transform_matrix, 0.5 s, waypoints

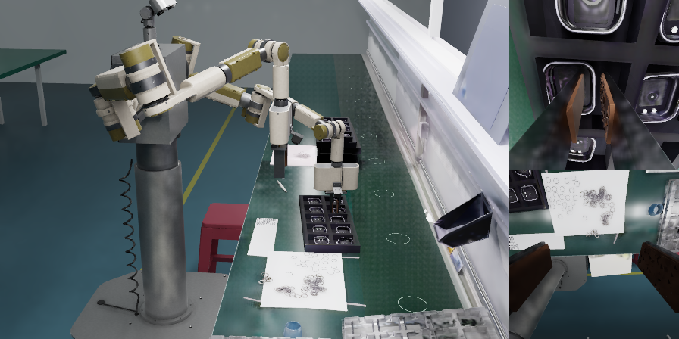R 436 -379 342, 2 -2 -100, -3 -100 2, 84. L 601 77 24, 0 0 -100, -99 -14 0, 15. Camera 516 -1839 869, -10 93 -34, 99 10 0
right matrix: 0.999 -0.031 0.017 0.436 -0.030 -0.999 -0.016 -0.379 0.017 0.015 -1.000 0.342; gripper: 0.084
left matrix: 0.139 -0.990 0.005 0.601 -0.990 -0.139 -0.004 0.077 0.004 -0.004 -1.000 0.024; gripper: 0.015

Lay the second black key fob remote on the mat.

right matrix: 0.999 -0.031 0.017 0.437 -0.030 -0.999 -0.016 -0.377 0.017 0.015 -1.000 0.342
left matrix: 0.140 -0.990 0.006 0.600 -0.990 -0.140 -0.012 0.075 0.013 -0.004 -1.000 0.029; gripper: 0.000
